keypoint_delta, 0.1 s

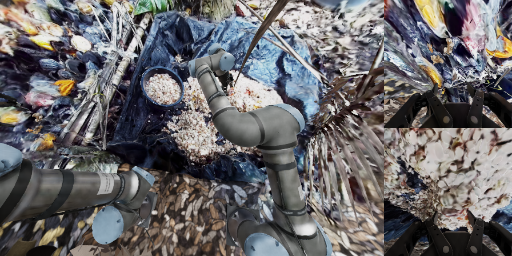R 234 667 549, 46 86 -24, 54 -5 84, 79. L -767 366 214, 6 99 9, 46 -11 88, 79. Camera 803, -6 93 37, 100 7 0

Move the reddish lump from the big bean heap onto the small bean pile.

R503501499498500498503499505 L500500500502500504498501496
